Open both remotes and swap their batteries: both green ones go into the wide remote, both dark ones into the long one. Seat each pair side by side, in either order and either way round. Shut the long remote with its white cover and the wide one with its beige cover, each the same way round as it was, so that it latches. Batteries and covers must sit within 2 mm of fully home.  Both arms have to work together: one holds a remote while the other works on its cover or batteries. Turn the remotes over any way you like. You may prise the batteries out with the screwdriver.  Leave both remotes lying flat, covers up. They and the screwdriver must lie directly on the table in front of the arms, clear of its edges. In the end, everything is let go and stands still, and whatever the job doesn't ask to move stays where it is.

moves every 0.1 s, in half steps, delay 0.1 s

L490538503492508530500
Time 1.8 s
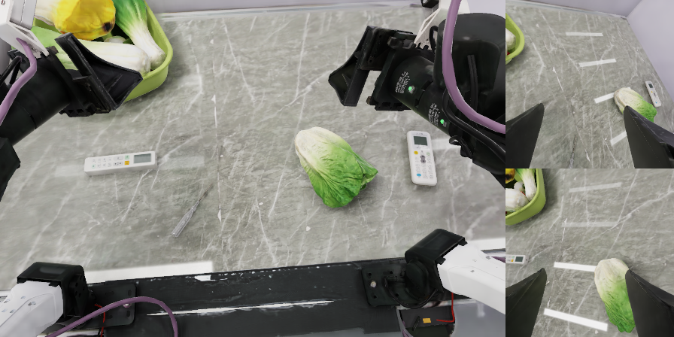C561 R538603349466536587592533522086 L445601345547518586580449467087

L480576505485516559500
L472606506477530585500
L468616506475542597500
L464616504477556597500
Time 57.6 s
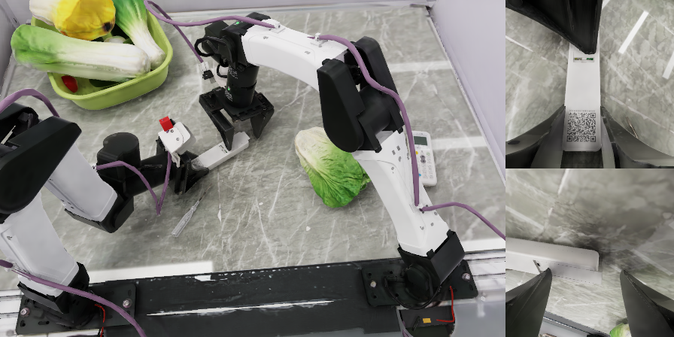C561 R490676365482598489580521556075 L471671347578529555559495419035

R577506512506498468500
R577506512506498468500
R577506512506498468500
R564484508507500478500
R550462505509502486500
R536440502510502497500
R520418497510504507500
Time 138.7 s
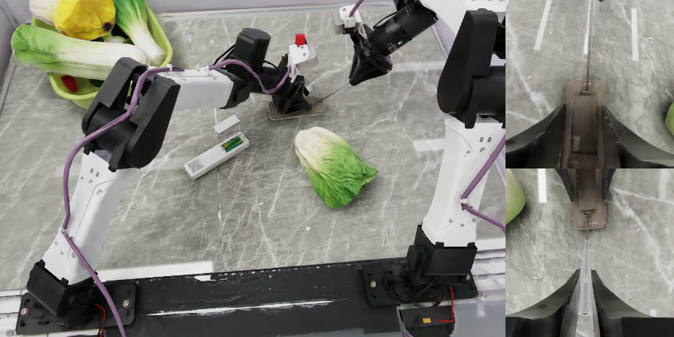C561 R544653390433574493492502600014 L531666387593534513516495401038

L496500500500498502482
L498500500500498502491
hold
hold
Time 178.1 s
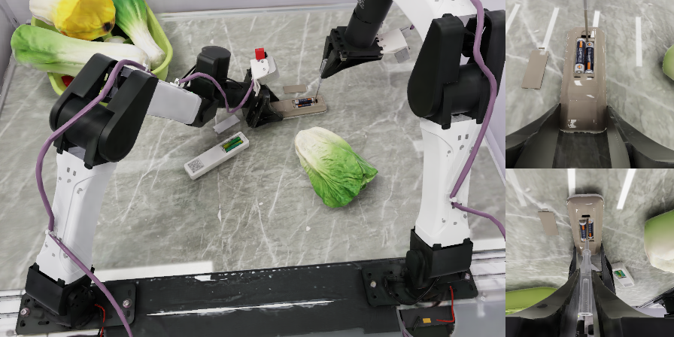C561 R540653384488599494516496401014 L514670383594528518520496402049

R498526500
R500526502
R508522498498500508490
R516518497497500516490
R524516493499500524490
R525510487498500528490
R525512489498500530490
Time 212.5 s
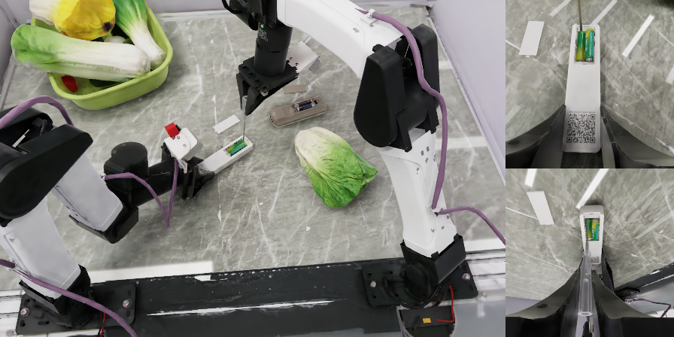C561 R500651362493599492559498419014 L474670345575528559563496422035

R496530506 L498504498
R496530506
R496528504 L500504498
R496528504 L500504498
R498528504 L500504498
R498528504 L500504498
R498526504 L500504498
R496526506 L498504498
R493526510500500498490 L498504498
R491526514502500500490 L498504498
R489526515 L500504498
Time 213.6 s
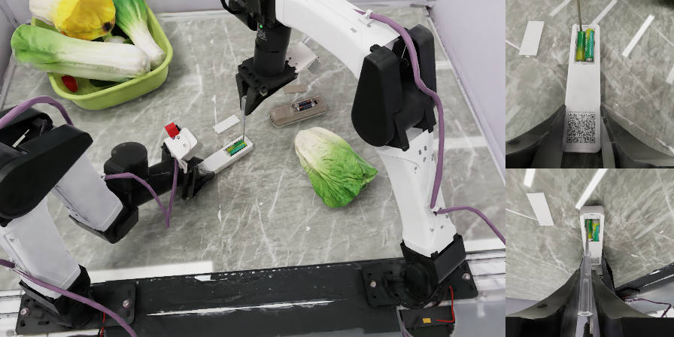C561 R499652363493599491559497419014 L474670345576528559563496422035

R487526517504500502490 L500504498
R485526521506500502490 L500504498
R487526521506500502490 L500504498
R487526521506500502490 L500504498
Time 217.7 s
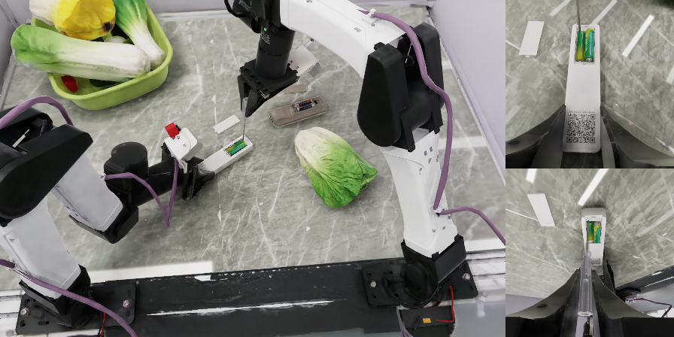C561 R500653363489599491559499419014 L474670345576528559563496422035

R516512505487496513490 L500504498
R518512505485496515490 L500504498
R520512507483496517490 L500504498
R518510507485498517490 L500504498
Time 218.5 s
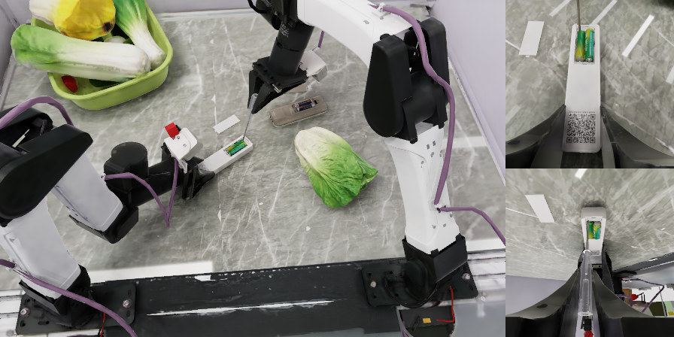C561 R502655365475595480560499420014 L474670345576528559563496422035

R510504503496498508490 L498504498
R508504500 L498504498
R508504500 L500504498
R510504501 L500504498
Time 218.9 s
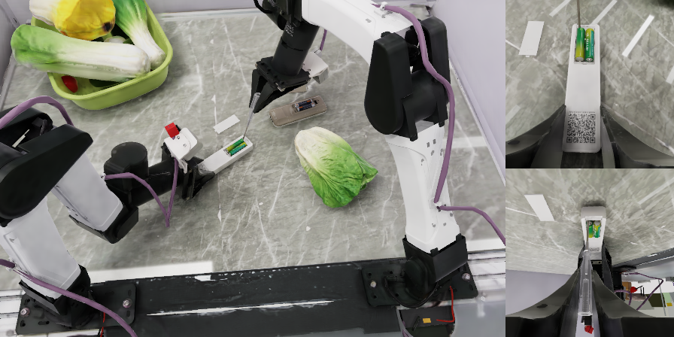C561 R503656365472593477560499420014 L474670345576528559563496422035

R510502501 L500504498
R510502501 L498504498
R508500500 L498504498
R508500500 L498504498
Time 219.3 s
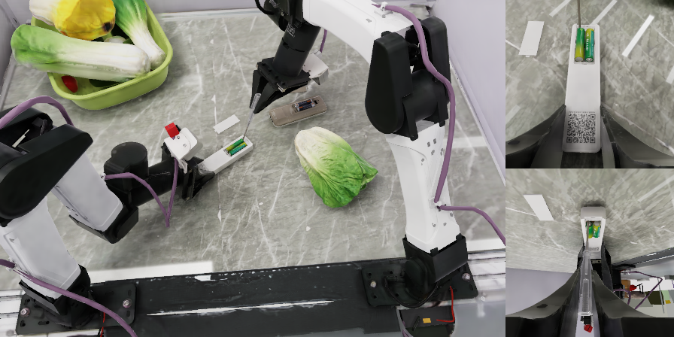C561 R503656365470592476560499420014 L474670345576528559563496422035

R506498500 L500504498
R506498500 L500504498
R506498500 L500504498
R504498500
R504498500
R504498500
R504498500 L498504498
R504498500 L498504498
R504498500 L498504498
R504498500
R504498500
R504498500 L500504498
R504498500 L500504498
R504498500 L500504498
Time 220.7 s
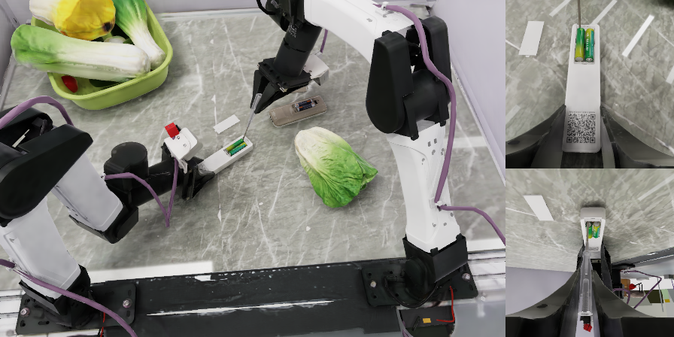C561 R503656365470592476560499420014 L474670345576528559563496422035

hold
hold
hold
hold
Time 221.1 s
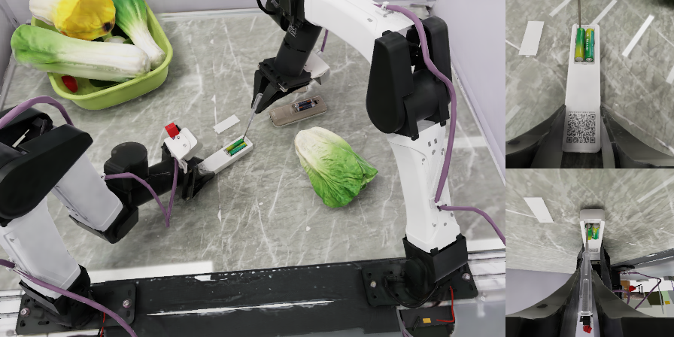C561 R504656366471593477560499420014 L474670345576528559563496422035

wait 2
R502488500
R504480502
R506472504 L498504498
R505464510 L498504498
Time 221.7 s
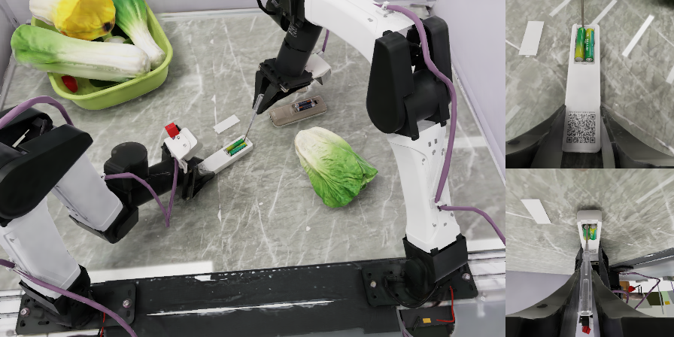C561 R505656365472593476560497420014 L474670345576528559563496422035

R503460514502502506490
R503458516502502508490
R497452512503500512490 L500504498
R486440503505498518490
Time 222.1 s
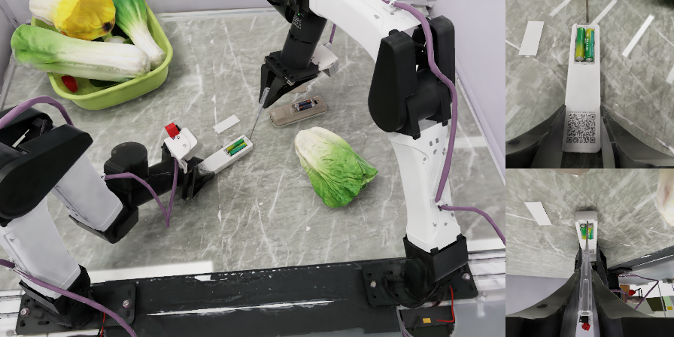C561 R508652367476595478559496420014 L474670345576528559563496422035

R476432497509498523490 L498504498
R474422495511498525490
R467428510531484520490
R461444524547470513490 L500504498
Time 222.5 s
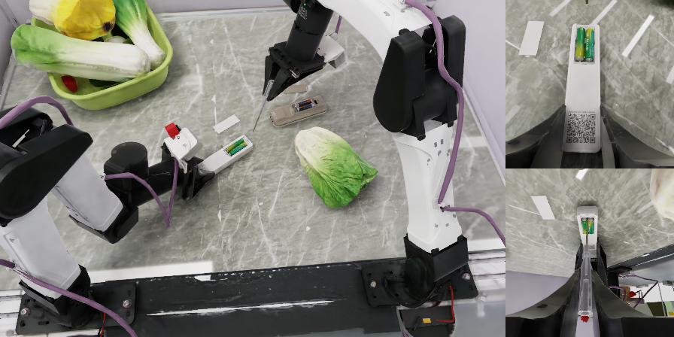C561 R510645367476596484560502420014 L474670345576528559563496422035

R453470545566454504490 L500504498
R442486561580444498490 L500504498
R438496571589438491490
R439502579595440485490 L498504498
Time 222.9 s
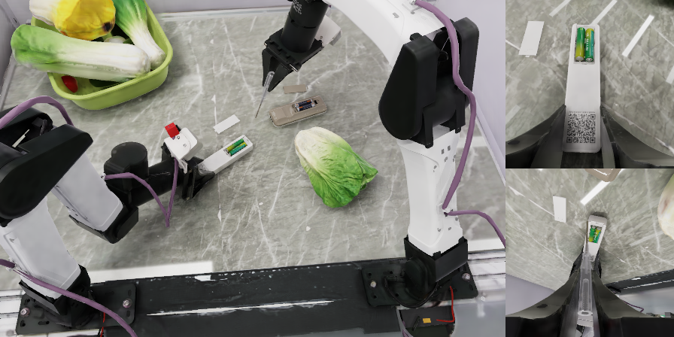C561 R509644373484598508576518438014 L474670345576528559563496422035

R439500593601444482490 L498504498
R438498603605448478490
R432490612610454474490
R427484620612458472490
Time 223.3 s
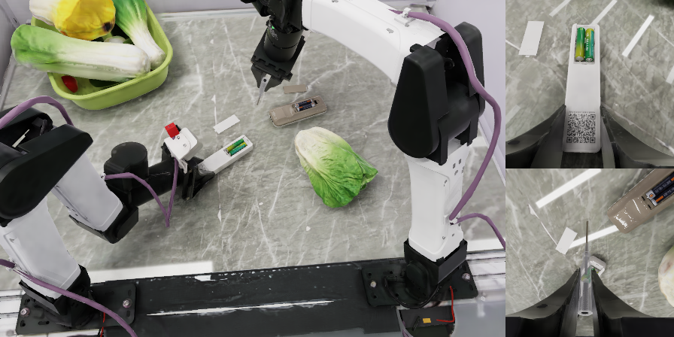C561 R507648381494592540591521465014 L474670345576528559563496422035

R423478626614468468490
R423472630616476468490
R420466636618492467490
R420470640616506466490
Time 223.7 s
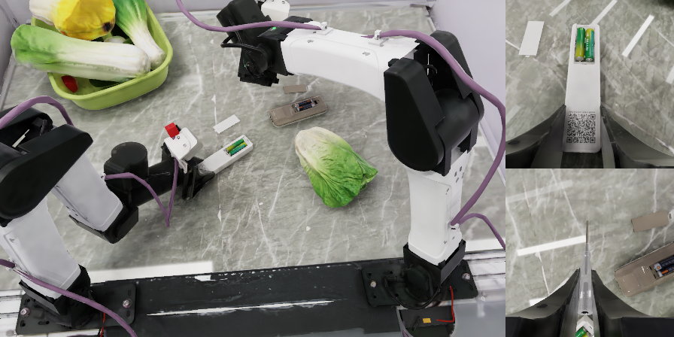C561 R501649394502565576599510489014 L474670345576528559563496422035

R425498628600516470490 L500504498
R436526607586522473490
R450542573563516486490 L498504498
R455534548546508503490 L498504498
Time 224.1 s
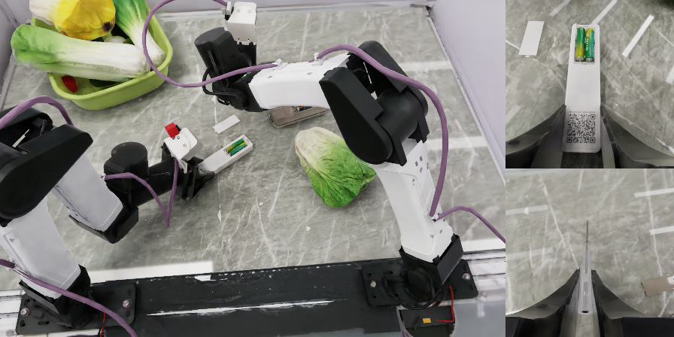C561 R495656410520525595598489483014 L474670345576528559563496422035

R460520530533498514490
R457522522527494520490
R455530518519490517490 L500504498
R457540512511488513490 L500504498
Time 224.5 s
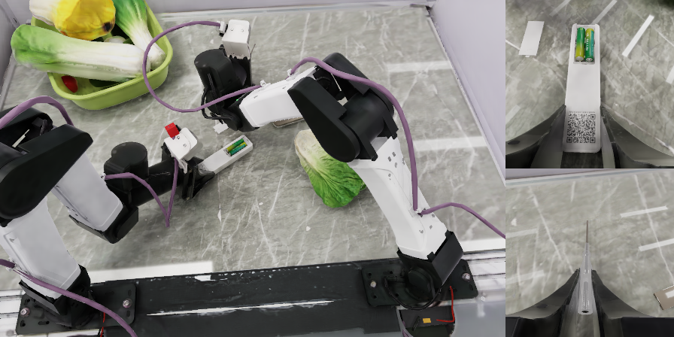C561 R496660411524515596597492477014 L474670345576528559563496422035

R457532510509486513490
R455520510509484513490 L498504498
R455520510509484513490
R455528510507484510490
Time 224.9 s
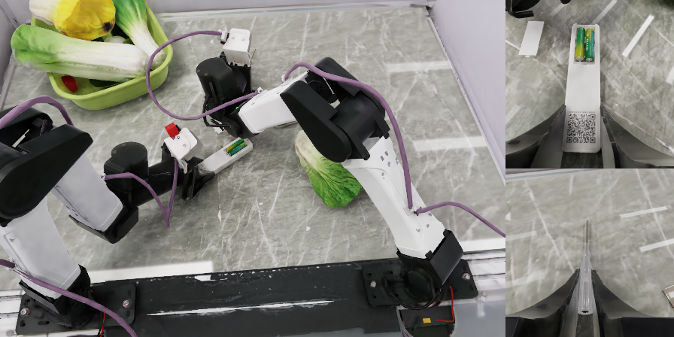C561 R496663412525514596597493476014 L474670345576528559563496422035

R456528508505484510490 L498504498
R458522508505484510490 L498504498
R456512508507484510490 L500504498
R456510508507484510490 L500504498
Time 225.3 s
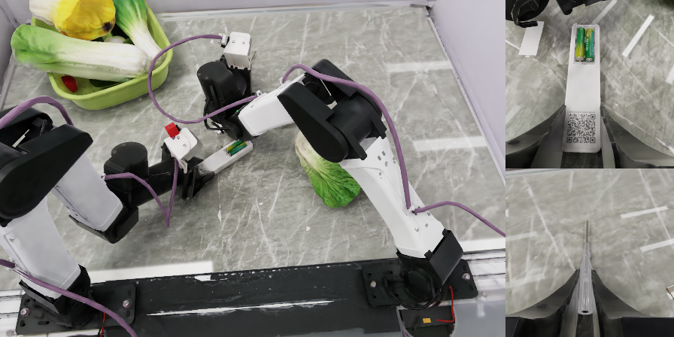C561 R496666412525514596597493475014 L474670345576528559563496422035

R456510508507484510490
R458512508505484510490
R460512506504484508490 L498504498
R464506504504484506490
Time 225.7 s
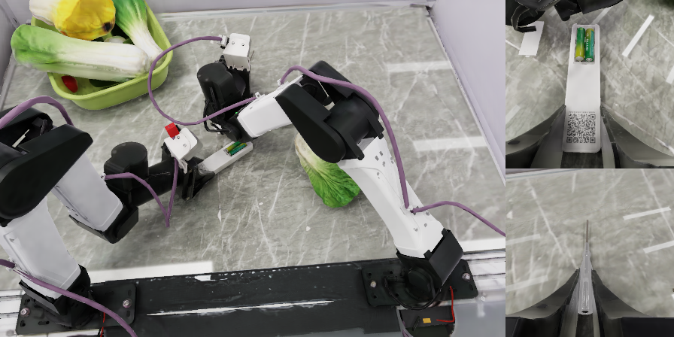C561 R494666412524512596597496476014 L474670345576528559563496422035

R472504502502488504490
R482504501500492502490
R492502502
hold
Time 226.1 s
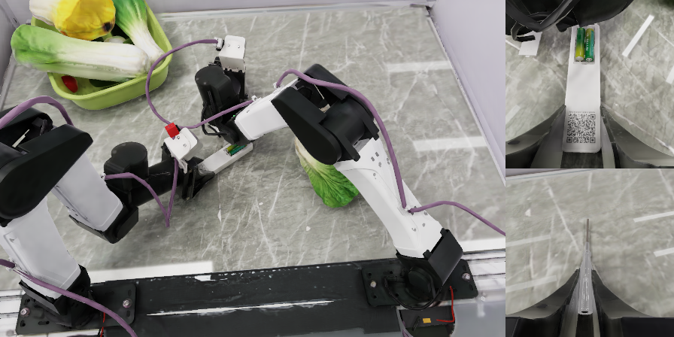C561 R490667413518511598598499482014 L474670345576528559563496422035

R504502500 L500504498
R506502500 L500504498
R506502500
R506502500 L498504498
R506502500
R506502500 L498504498
R506502500 L498504498
R506502500 L498504498
R504500500
R504500500 L500504498
R504500500 L500504498
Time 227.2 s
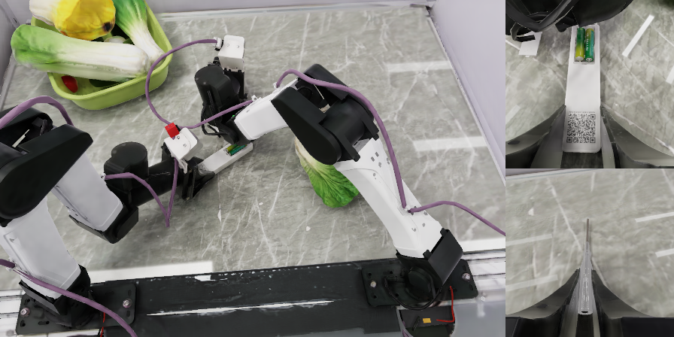C561 R490667413518512598598499483014 L474670345576528559563496422035

R504500500 L500504498
R504500498 L498504498
R504506498 L498504498
R504510498
R504510498 L498504498
R504510498
R502510498
R504510498
R502510498
R502510498 L500504498
R502510498500500500525 L500504498
R502510498500500500525
R504508498500500500523 L498504498
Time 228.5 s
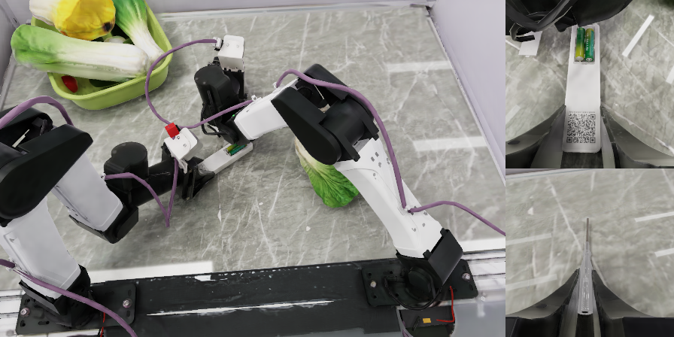C561 R490668413518512598598498483025 L474670345576528559563496422035

L498504498
R500490500 L498504498
R500490500 L498504498
R500490500
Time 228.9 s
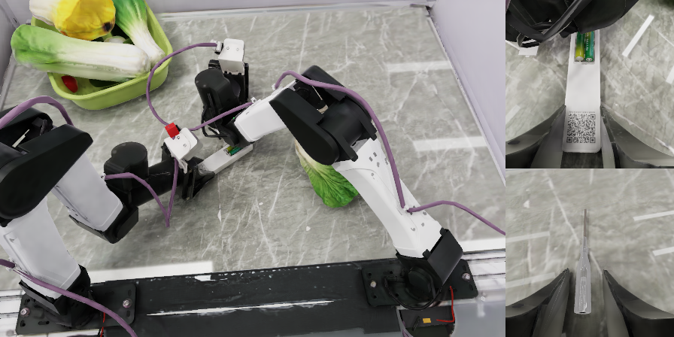C561 R490670413518513598598497482037 L474670345576528559563496422035

R498460502506500506500 L500504498
R496432504510500509500
R492402506513500513500 L500504498
R489374509517500517500
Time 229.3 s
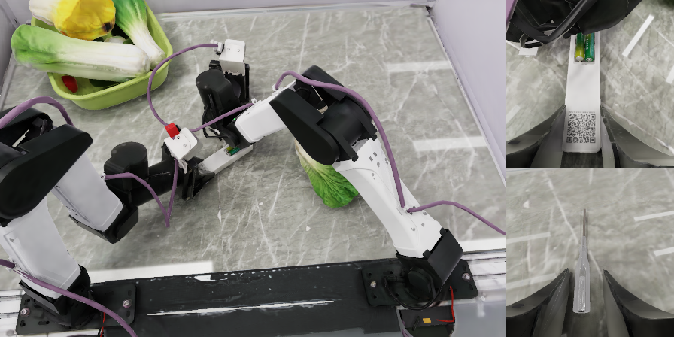C561 R490670412518512598598498482037 L474670345576528559563496422035

R488356503513496517500
R488354493509490513500
R490386455484472493500 L498504498
R490422425461454476500
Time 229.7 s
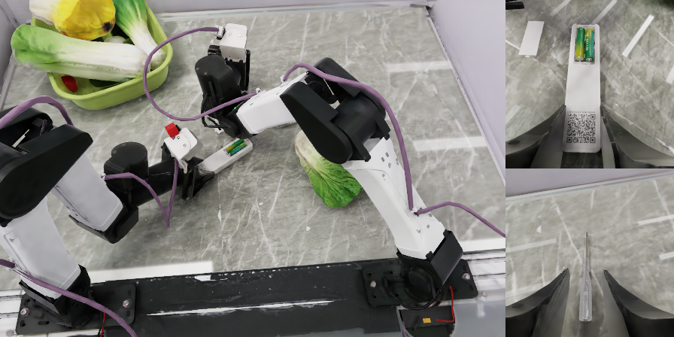C561 R490656412516510598599502483037 L474670345576528559563496422035

R488456399438442464500
R478472385426434462500
R477490373414434463500
R482510361404434461500
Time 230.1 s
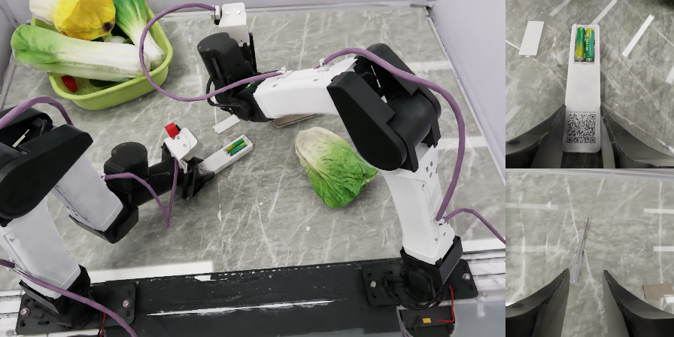C561 R490647402498532595599486506037 L474670345576528559563496422035

R488514355396440464527 L500504498
R490504351394446468527
R499494344389454474520
R505498336385460474500
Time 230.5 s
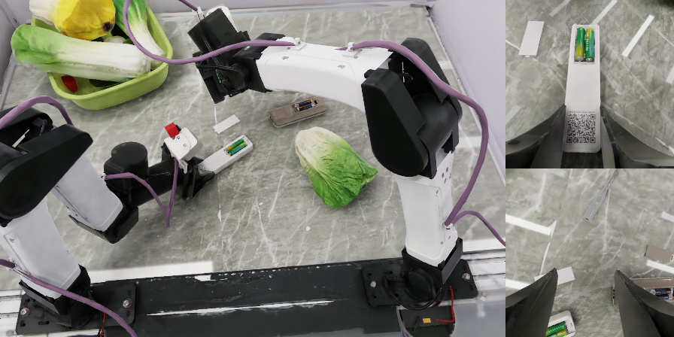C561 R487649388485571569590481539063 L474670345576528559563496422035

R513524338383468471500
R523544339382474469500
R529560369405484471500
R530558402433492476500
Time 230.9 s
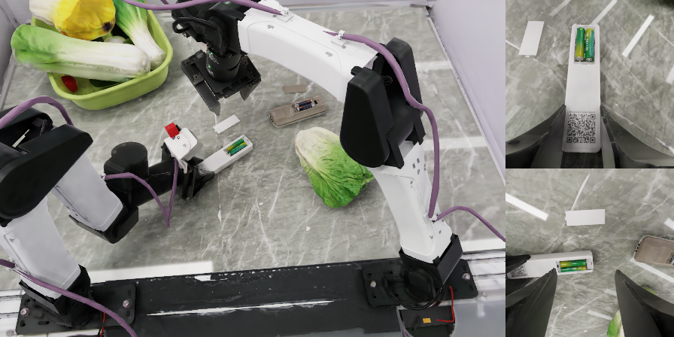C561 R484652372486595528582495558064 L474670345576528559563496422035

R524554433457496482500
R512550461473498488500
R503558476478500491500 L498504498
R501566482480500491500
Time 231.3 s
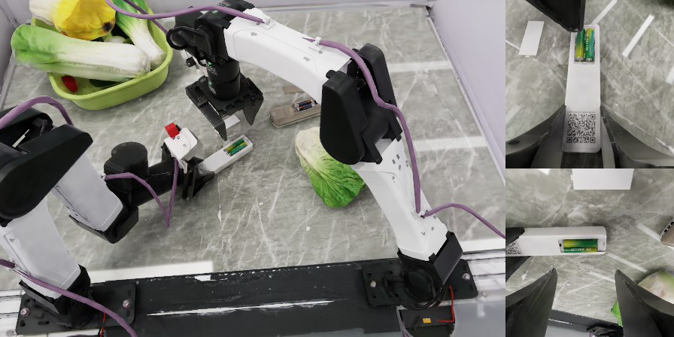C561 R487662364496600508580499560064 L474670345576528559563496422035

R501558484482500491500
R499542488486500495500 L498504498
R497526490490500497500
R494516492492500500500 L500504498
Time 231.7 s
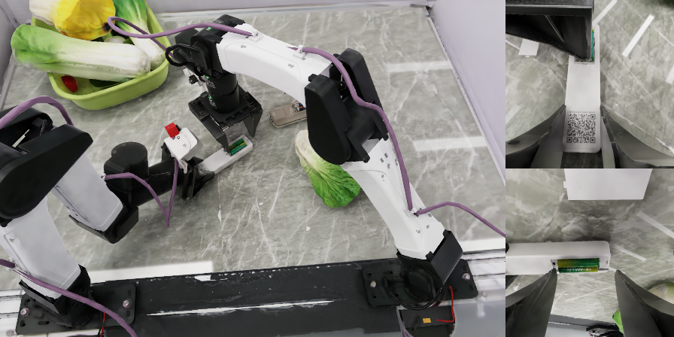C561 R488671363502600501580498560064 L474670345576528559563496422035

R494510494492500502500
R494506494494500502500
R492502494494500504500 L498504498
R490496493496500504500
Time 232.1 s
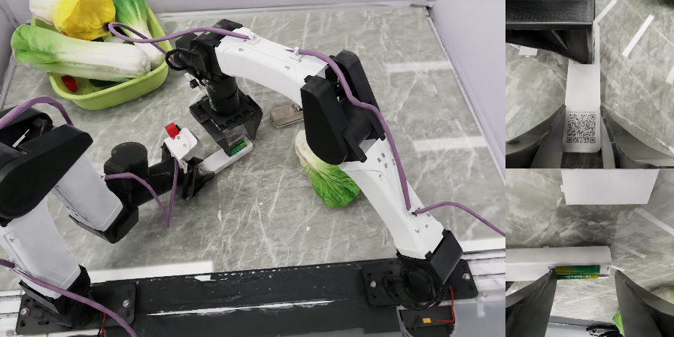C561 R488673362503600500580498560064 L474670345576528559563496422035

R492498496496500504500
R492496496496500504500 L498504498
R492496496
R492496498 L500504498
R494498498
R494500496
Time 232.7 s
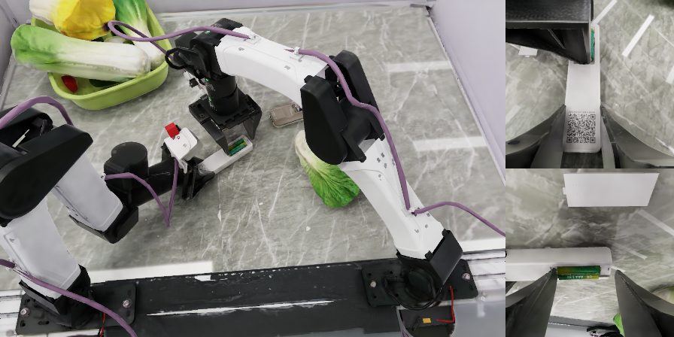C561 R488673363502600500580498560064 L474670345576528559563496422035

R496500496
R496500496
R496500496
R496500496
R496500496
R498500496
R498500496
R496500496
R498500496 L498504498
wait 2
R498500496
R498500496
hold
L500504498
R496500494498498500492
R494500492498498500492
R492500492500498500494
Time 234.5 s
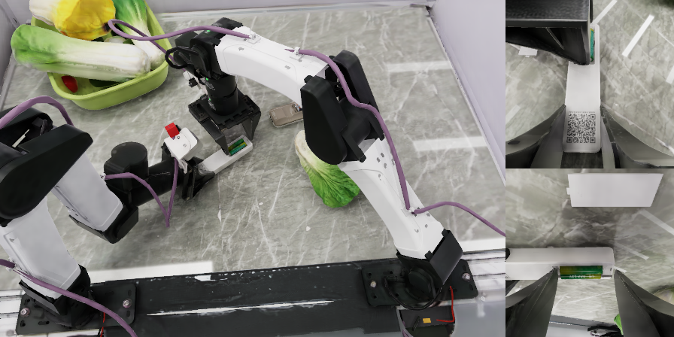C561 R486673361499600496580503560057 L474670345576528559563496422035

R500500500504498494500
R509502511508500492500
R509502513508500492500
R509502513508500492500
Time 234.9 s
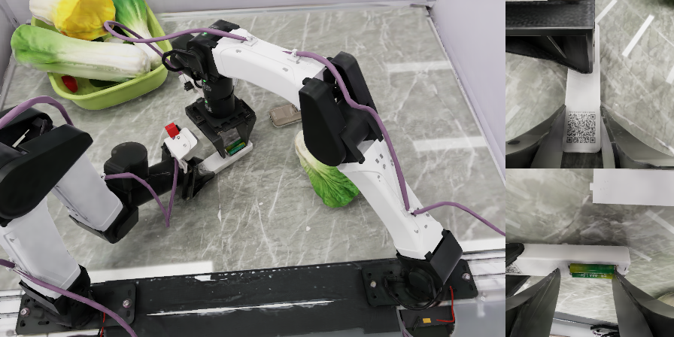C561 R485673359498600496579504561057 L474670345576528559563496422035

R509502513508500492500
R509502513508500492500
R509502513508500492500 L498504498
R509502511506500492500
R507502510506500494500
R507500510504500494500
R508498508 L500504498
R508498508
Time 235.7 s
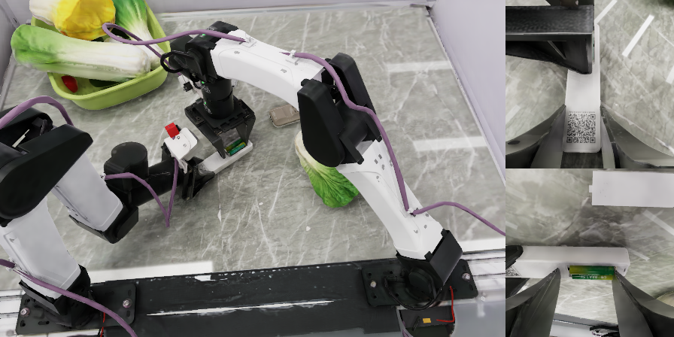C561 R485673360500600498579502561057 L474670345576528559563496422035

R510498505
R508500502 L498504498
R506500502
R506500502
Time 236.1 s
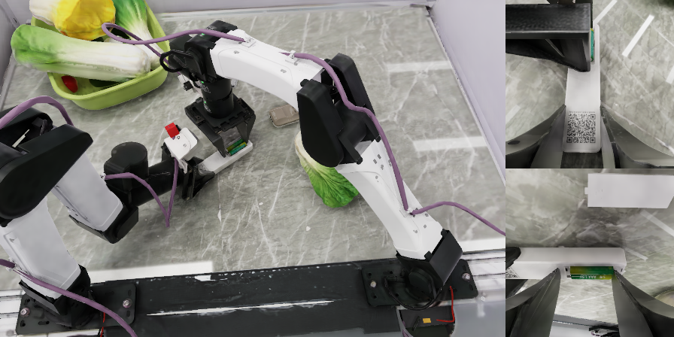C561 R485673360501600498579501561057 L474670345576528559563496422035

R506500502
R504500500
hold
R504502500
R506504502
R506504502
R504504500
R504504500
R504504500
R504504500
R504504500
R504504500500500500480 L498504498
R504504500500500500480
R506504500500500498484
R496502496498500500493 L500504498
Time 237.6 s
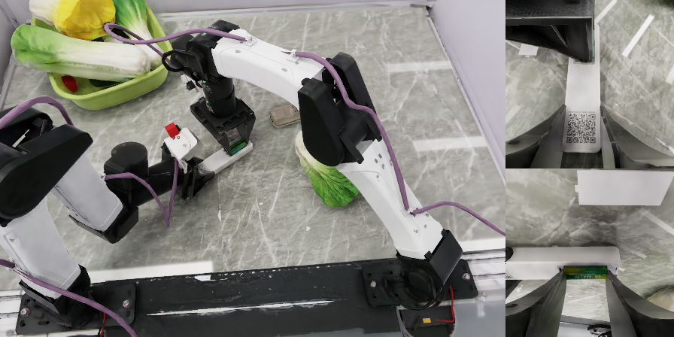C561 R487673361502600498580500561044 L474670345576528559563496422035

R496502496500500500493
R496502496500500502493
R496474496504500506490
R496446496507500510490
R494418496511500513504
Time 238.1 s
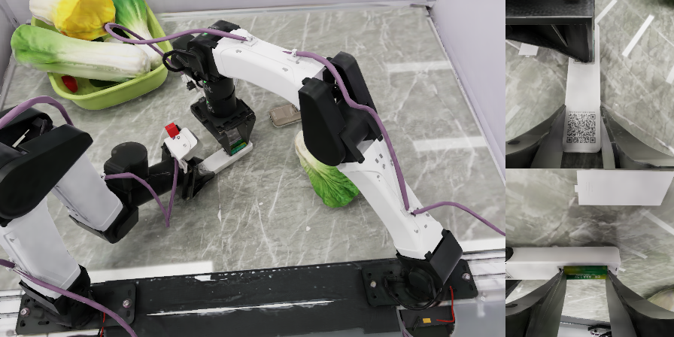C561 R487673361501600498580500560043 L474670345576528559563496422035

R494392496513500517500
R492400498513500517500
R492416500511500515490
R492442498507500510490
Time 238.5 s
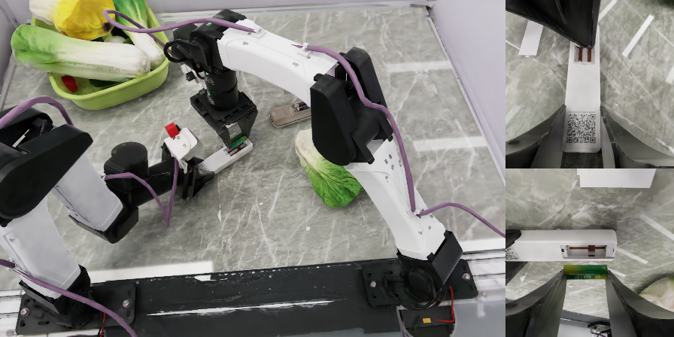C561 R487664361497600503580501561043 L474670345576528559563496422035

R494464496504500506504
R494468496504500506500 L498504498
R492468498504500506500
R492470498504500506490
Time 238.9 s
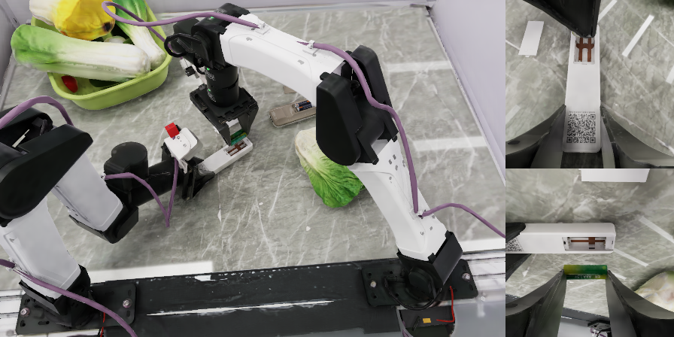C561 R487663361497600503580501561043 L474670345576528559563496422035

R494470500504500506490
R492474504504500506504
R492480504504500506500 L500504498
R492490504
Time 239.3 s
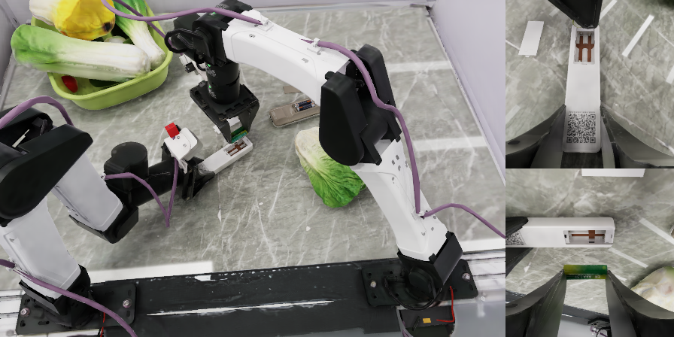C561 R487659361495600505580501561043 L474670345576528559563496422035

R496500500500500502490 L500504498
R498506500
R498506500498500500504
R498506500
